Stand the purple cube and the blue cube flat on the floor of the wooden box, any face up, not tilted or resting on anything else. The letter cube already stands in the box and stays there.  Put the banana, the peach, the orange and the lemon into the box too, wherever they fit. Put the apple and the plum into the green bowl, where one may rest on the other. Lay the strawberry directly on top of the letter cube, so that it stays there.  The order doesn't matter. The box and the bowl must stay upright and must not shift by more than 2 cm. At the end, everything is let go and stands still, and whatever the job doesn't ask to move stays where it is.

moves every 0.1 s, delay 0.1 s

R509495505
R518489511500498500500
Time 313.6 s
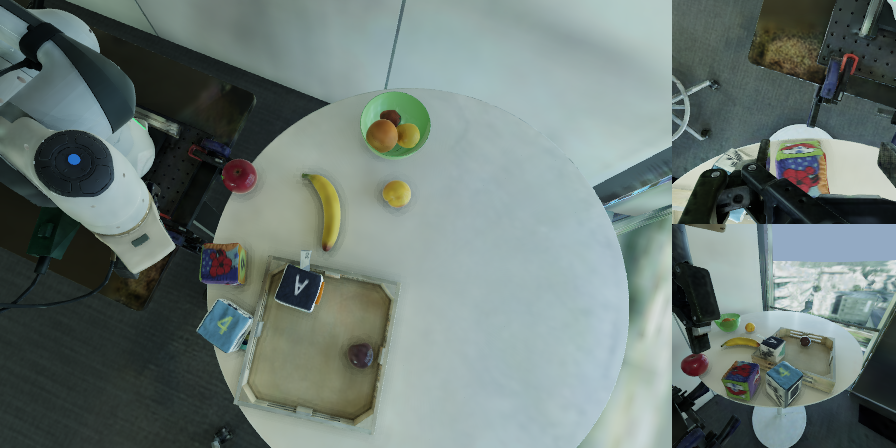C578 R417690285481598496514507599088e341592363

R531490519500497500500
R539491524501496500500
R542495527501496501500
R542499527501496501500
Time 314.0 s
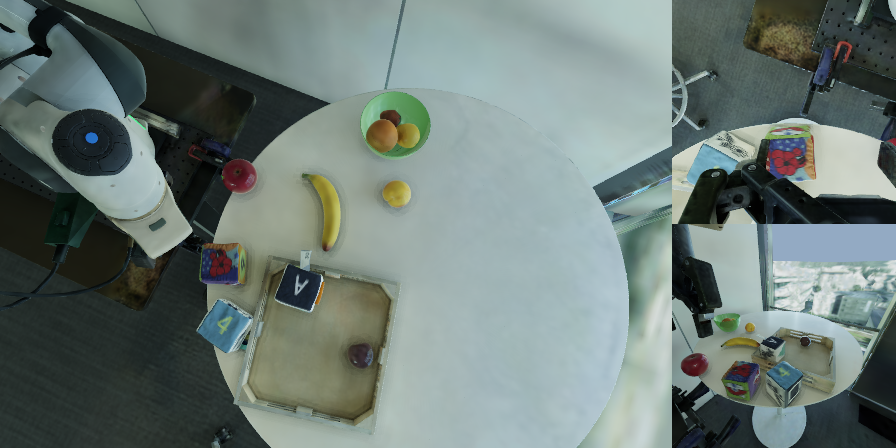C578 R425688290482598495510507599088e342591361

R543502527501496501500
R543504526501496501500
R544506525501496500500
R545507525501496500500
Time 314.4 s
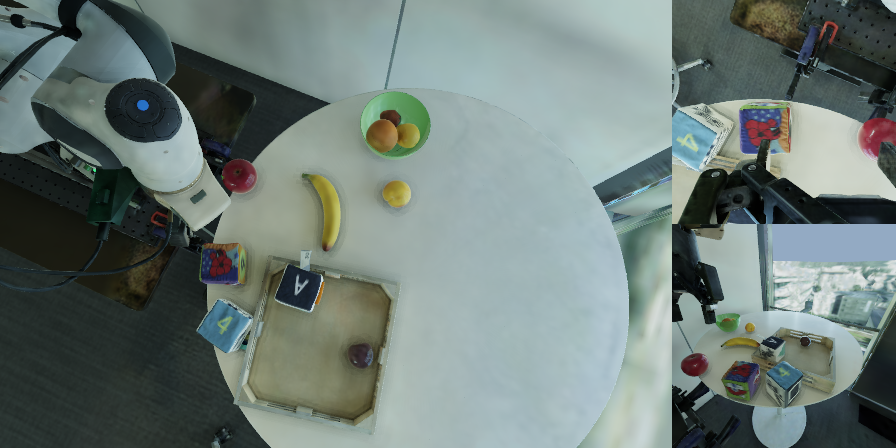C578 R436689298482598494503506600088e347589357

R545508525501496500500
R546509525501495500500
R546509525501495500500
R546509525501495500500
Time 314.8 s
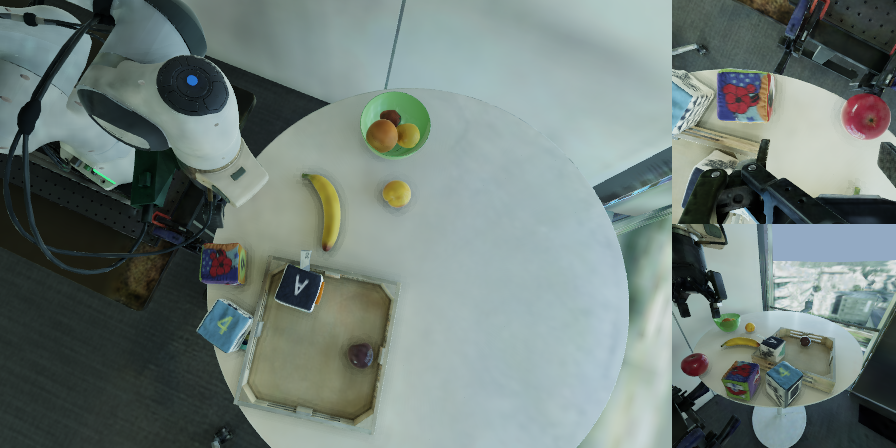C578 R448691306483598494497506600088e354586354

R546509526502494500500
R546509526502494500500
R546510526502494500500
R546510526501494500500
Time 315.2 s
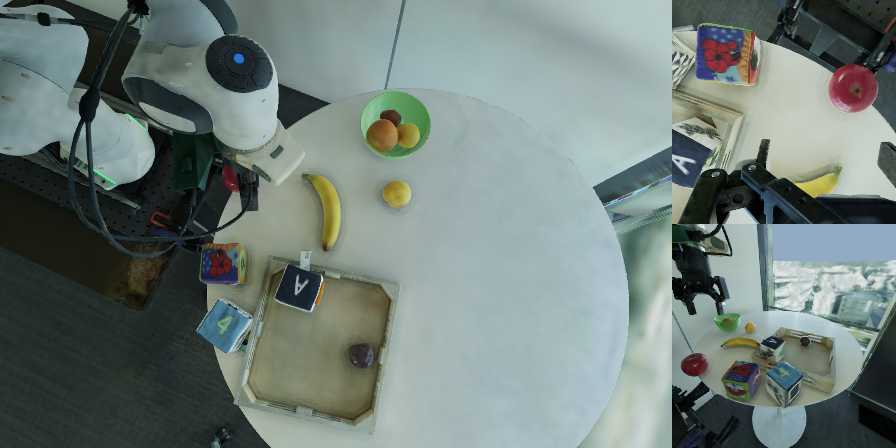C578 R460694313484599494489504599088e364584350

R546510527501494500500
R546510527501494500500
R546510528502494500500
R547511528502495500500
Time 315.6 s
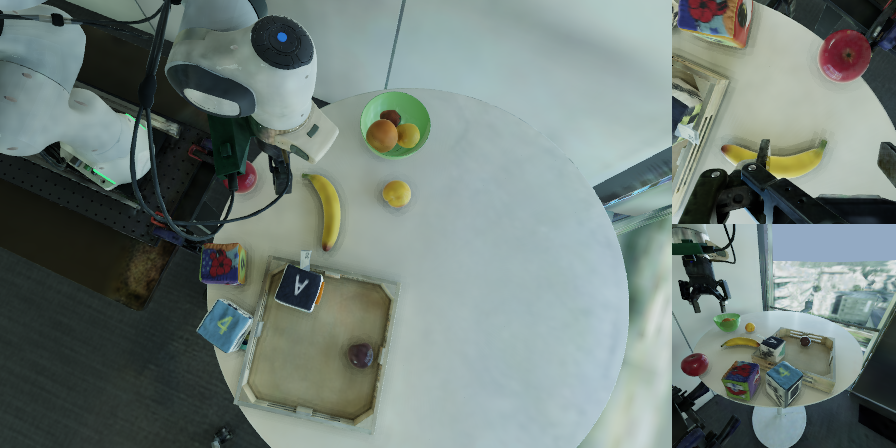C578 R472697321485599493481504598088e374583348

R547511527502495500500
R547511527502495500500
R547511528502494500500
R547511528502494500500
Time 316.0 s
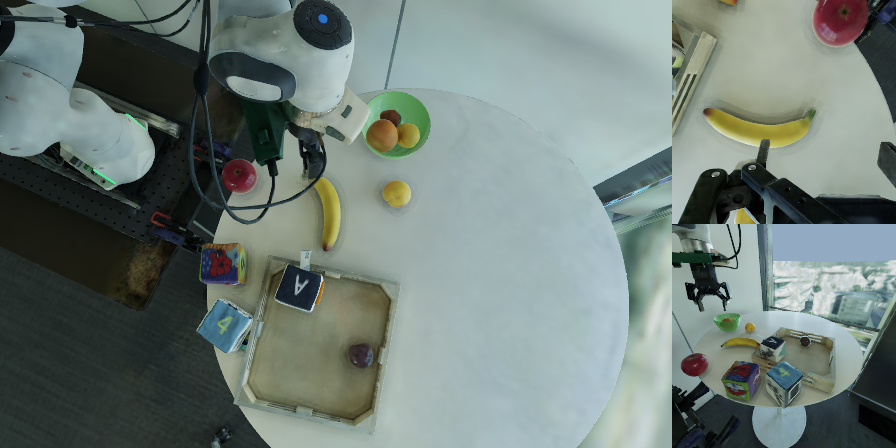C578 R484699329486599493473503596088e385584347

R547512528502494500500
R547513528502495500500
R546513528502495500500
R547514528502495500500
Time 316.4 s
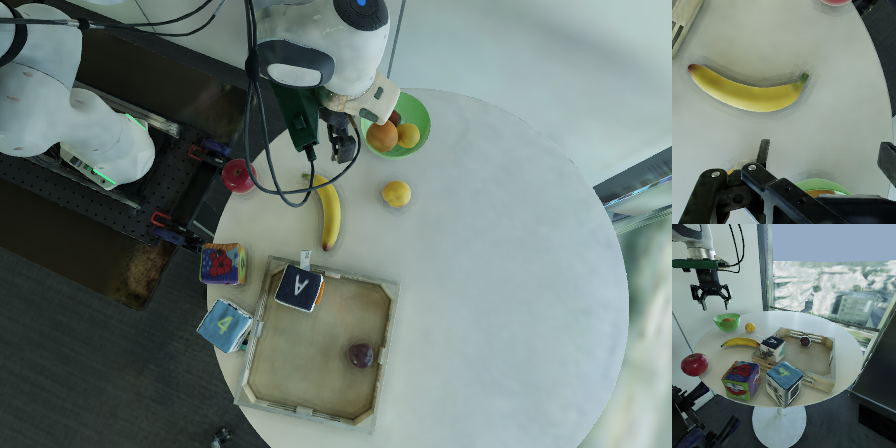C578 R496702336487599493466502594088e396586346

R547514528501495500500
R547515527501495500500
R546517526501495500500
R543518523500496501500
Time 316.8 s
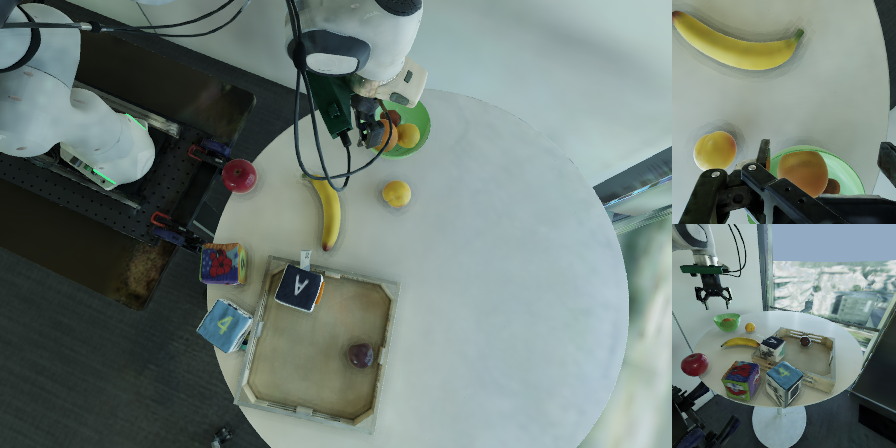C578 R508706345487599494461500592088e407590346

R539517520500496501500
R533515515499497501500
R527514512
R520513508499499501500
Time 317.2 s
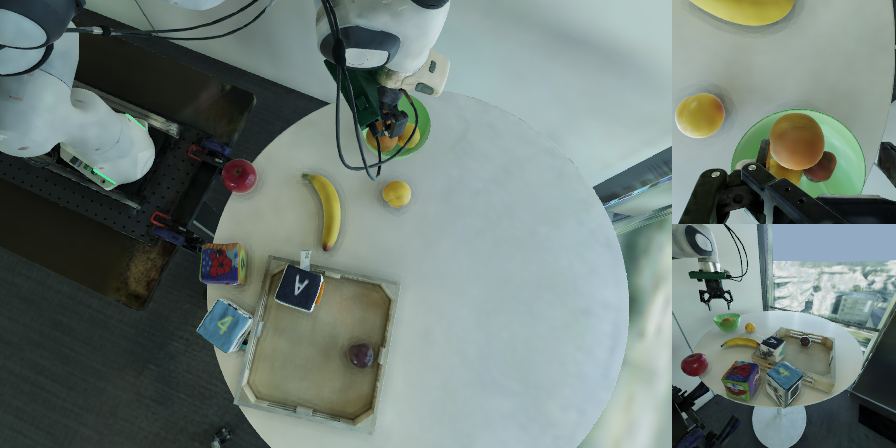C578 R518711351488599495457499590088e416595346

R516512506
R512510505498499501500
R511509504
R509508505
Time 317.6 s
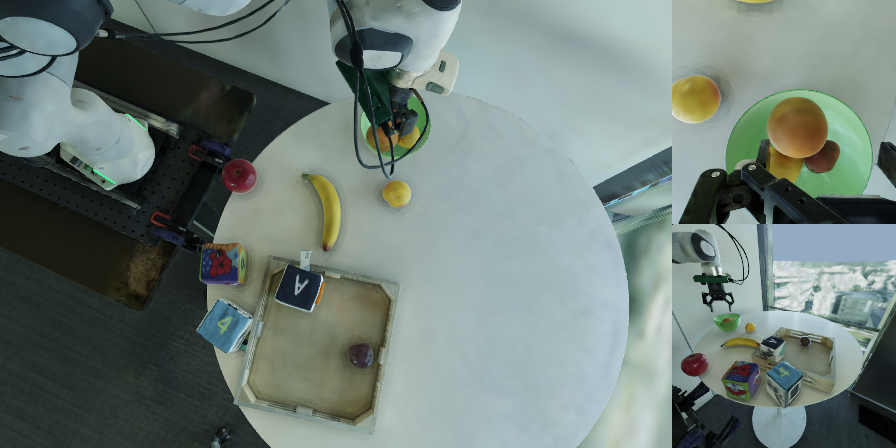C578 R522714353488599495455499589088e421598347

R508506504
R506507502
R505508501
R504507500
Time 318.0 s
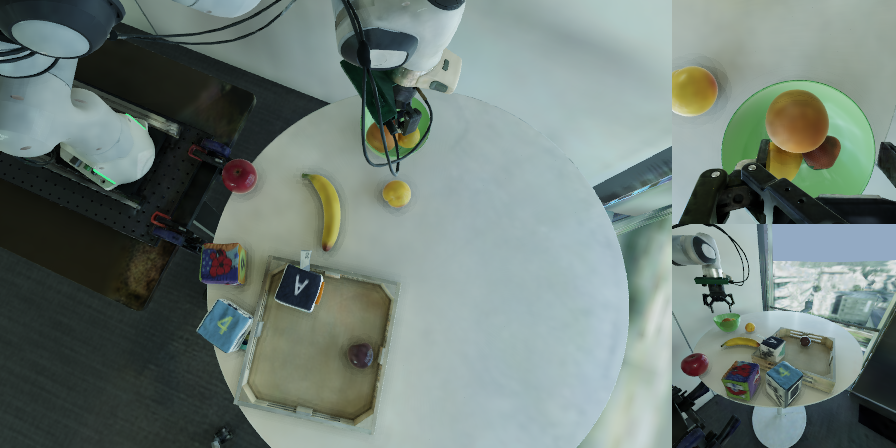C578 R524716355487599495454499589088e423600347

R503505500
R503503500
R503502500
R503501500
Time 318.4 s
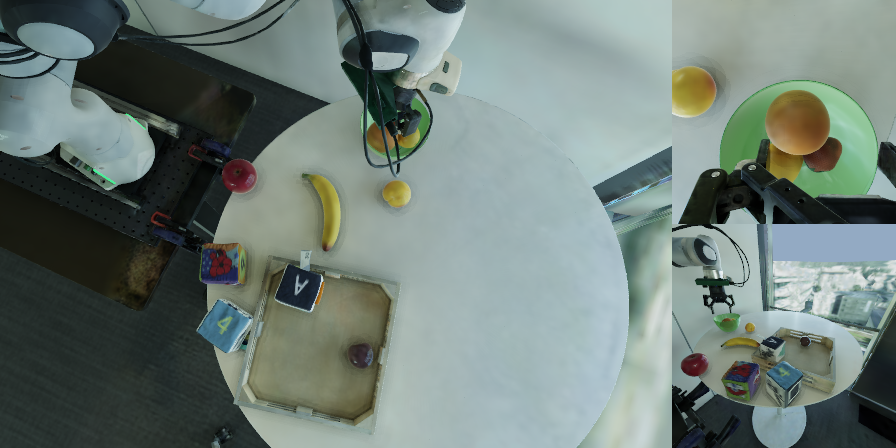C578 R524717355487599495454498589088e424600347

R503501500
R503501501
R502502501
hold
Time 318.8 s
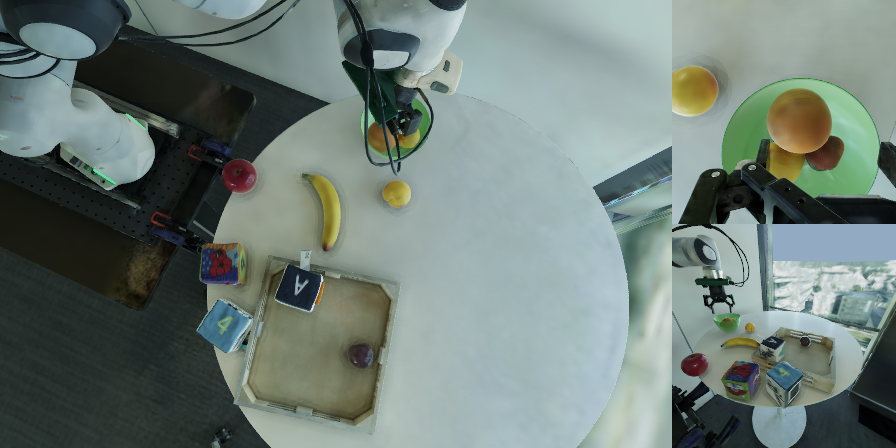C578 R525717355487599494455500589088e424601347

hold
hold
hold
hold
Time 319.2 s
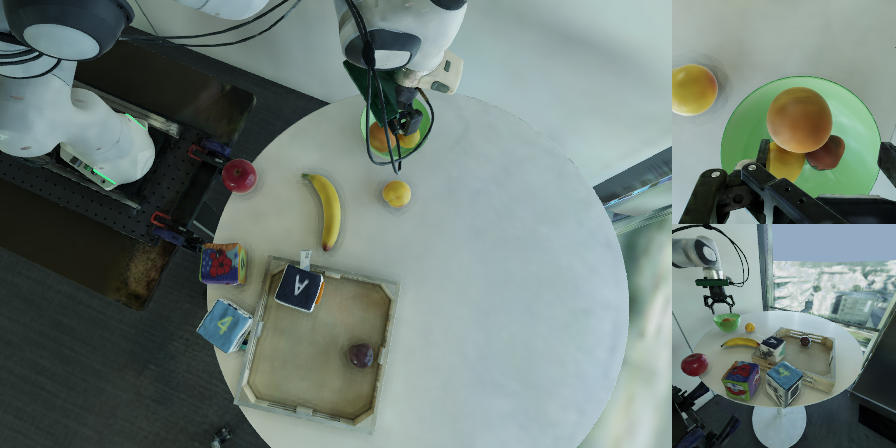C578 R525718355487599493455500589088e425601347

R505504494
R511509489501502500500
R510516489
R507522489
R503527492
R500527495
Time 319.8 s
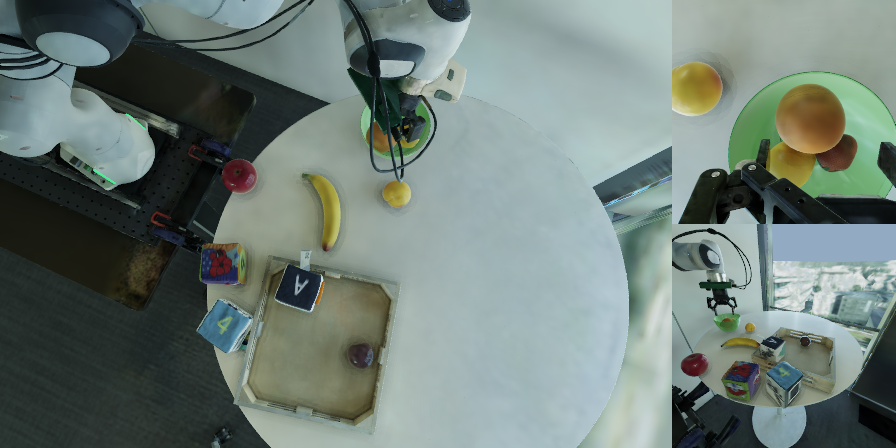C578 R527722353487599494456500590088e428603346

R499523496
R498519495
R497515495
R497510495
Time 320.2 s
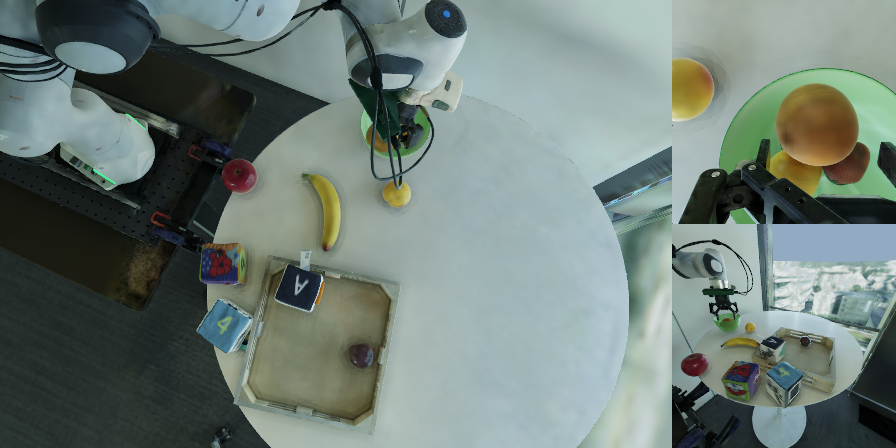C578 R527729353487599495456499590088e431606346

R496509495
R495509495
R495509495
R495507495
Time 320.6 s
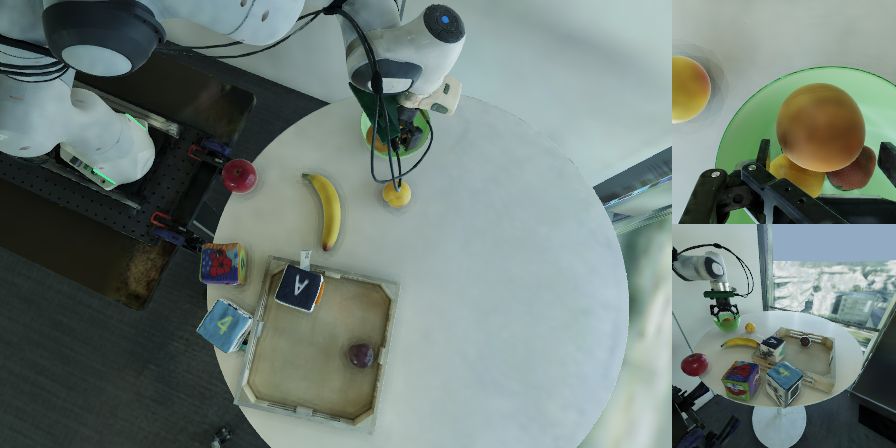C578 R528731353487599495456499590088e432607346

R495506495
R495504495
R495502495
R495501495
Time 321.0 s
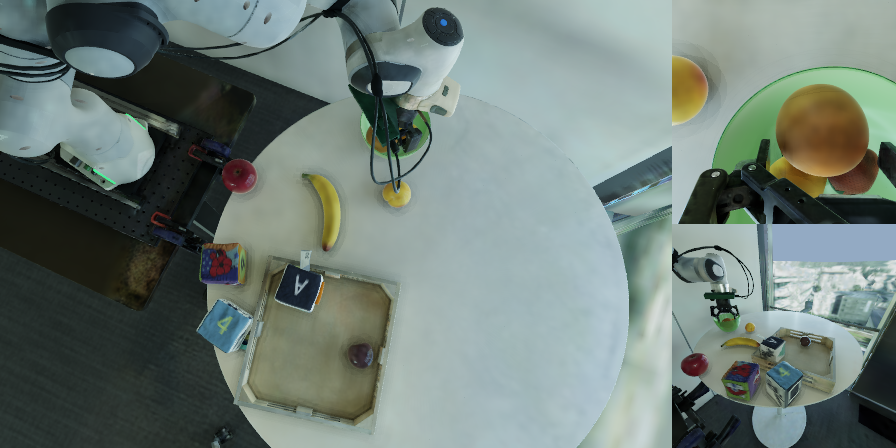C578 R527733353487599495456499590088e432608345

R495501495
R495501495
R496499497
R497497498499499500460
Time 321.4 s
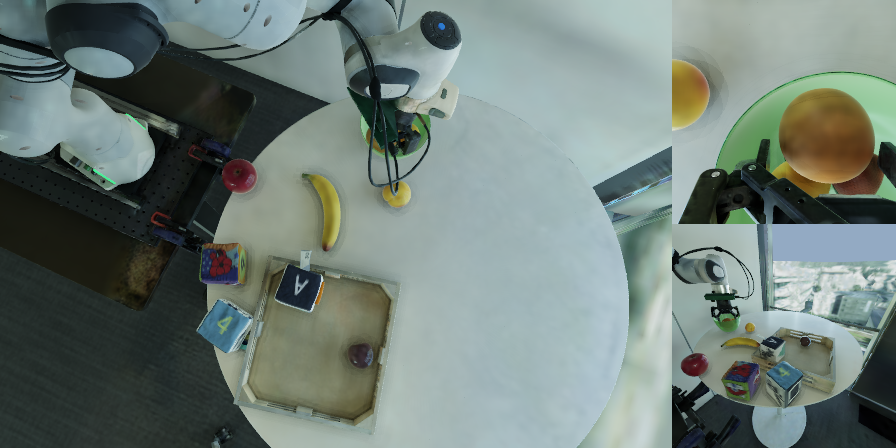C578 R527734351487599495457499590088e432608345

R498495500499499500460
R498494500500499500460
R498494501500500500460
R498496501500500500460
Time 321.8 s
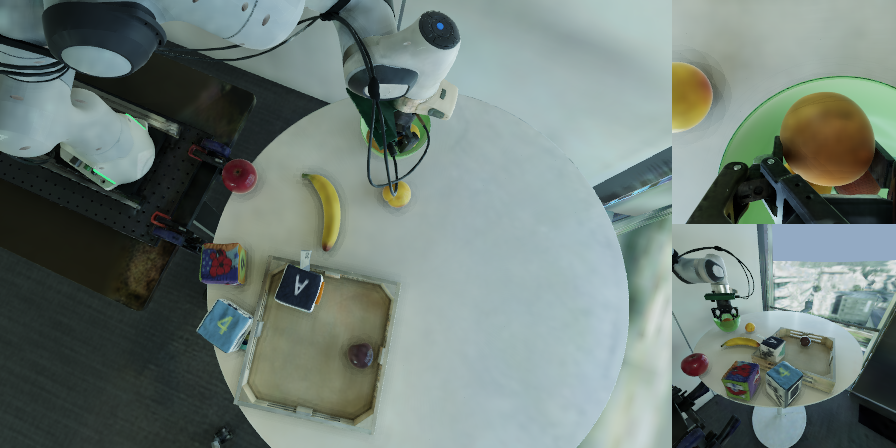C578 R527733351487599494456500590068e432607345

R499497501500500500460
R499498501500500500460
R500498501
R500498501
R500498501
R500498501
hold
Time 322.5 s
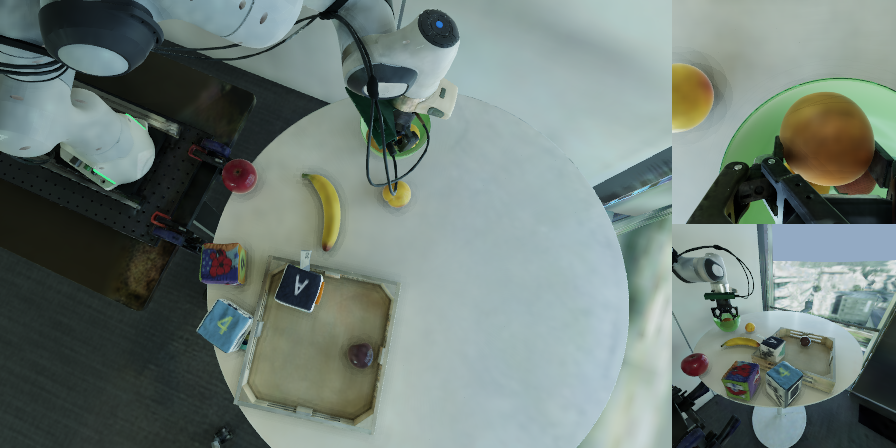C578 R526732351488599494456500590067e431607345

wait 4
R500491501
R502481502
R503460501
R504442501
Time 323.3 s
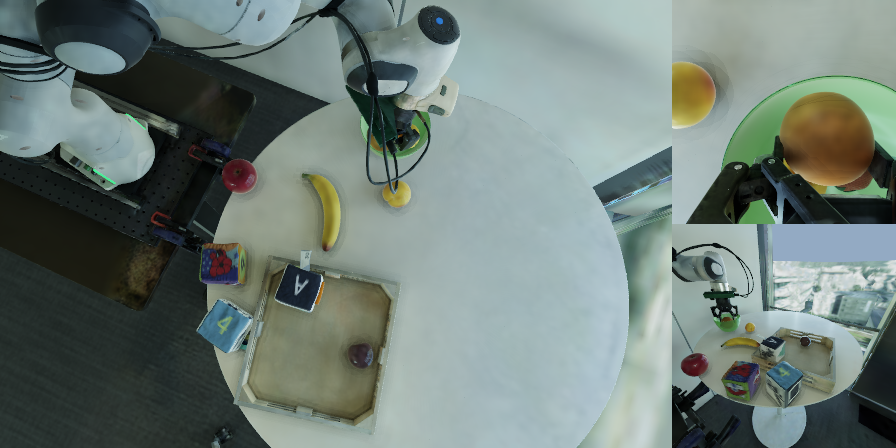C578 R527730351488599494456501590066e430605346

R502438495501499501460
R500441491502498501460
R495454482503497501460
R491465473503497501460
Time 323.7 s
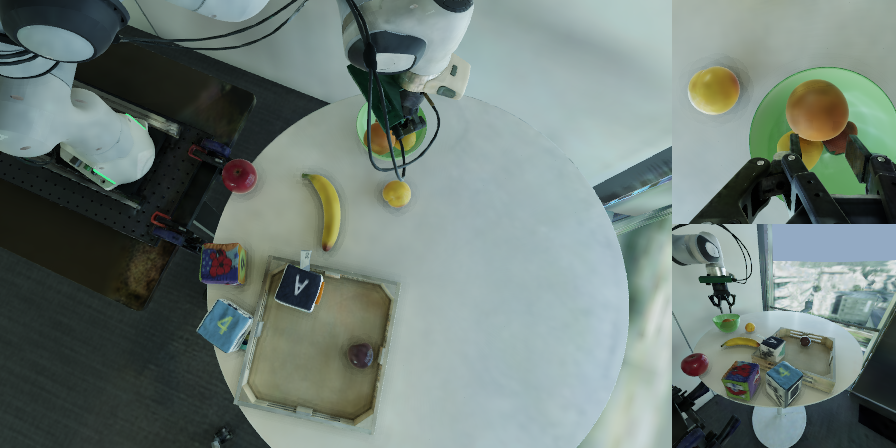C578 R527712349489599492456502590039e424600346

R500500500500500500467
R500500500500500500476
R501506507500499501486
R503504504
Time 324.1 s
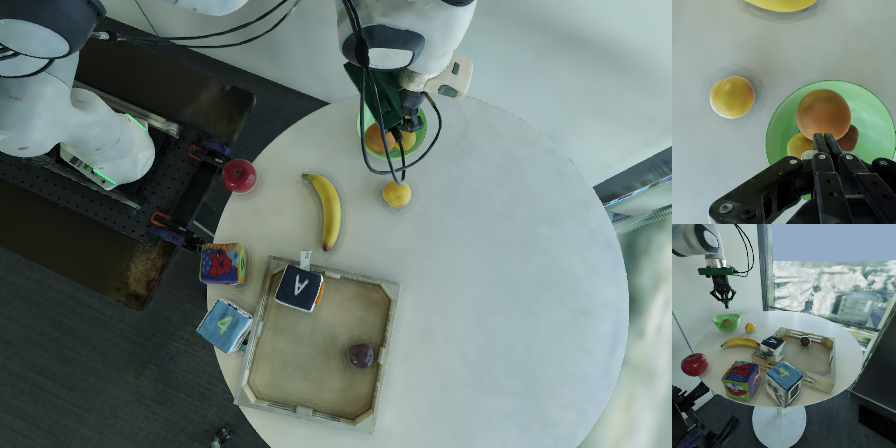C578 R526706346489599492456503590002e420598345

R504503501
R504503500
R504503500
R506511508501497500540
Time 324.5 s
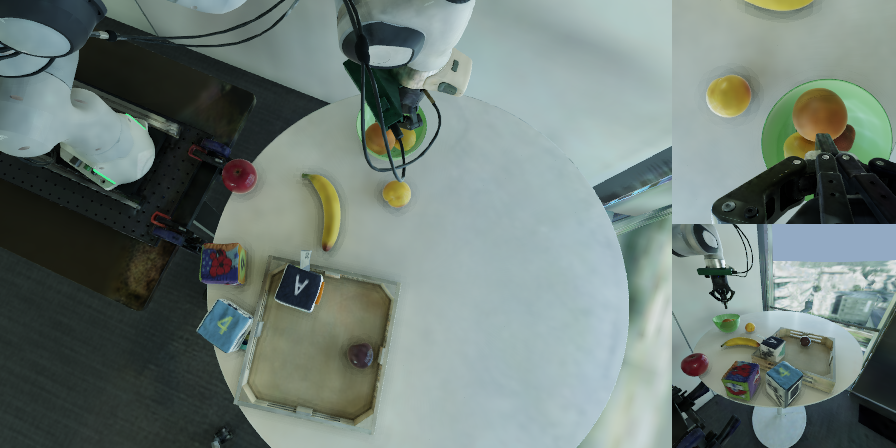C578 R526707347489599492456503590000e421598346

R508518514501494501540
R509519515501494501540
R509522511501493500540
R509521506501493500540
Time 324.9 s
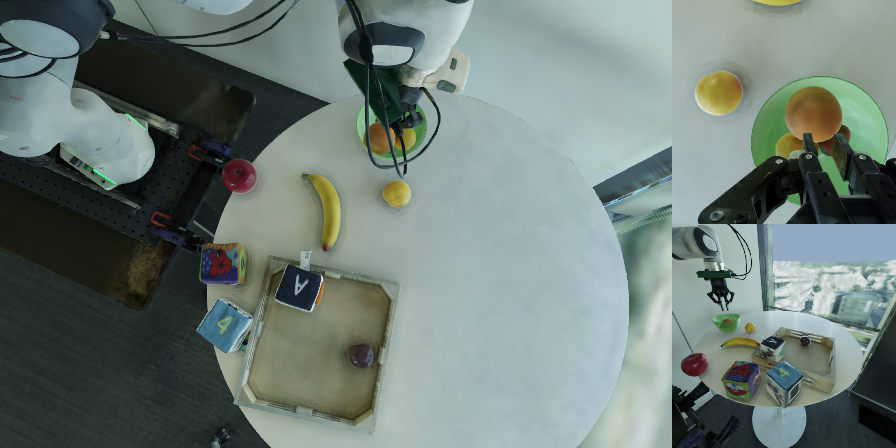C578 R526710350488599492453502588026e422599346

R508520502501493500540
R507518501502494500540
R506515501502495500539
R506513501501495500530
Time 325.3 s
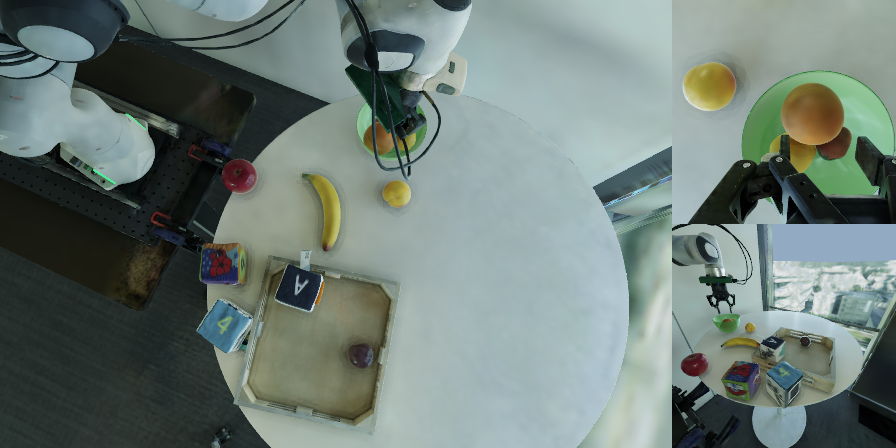C578 R526715351488599492450501586063e425601346

R505512501501495499520
R505512501501495499511
R505513501501495499500
R504510501501496500500
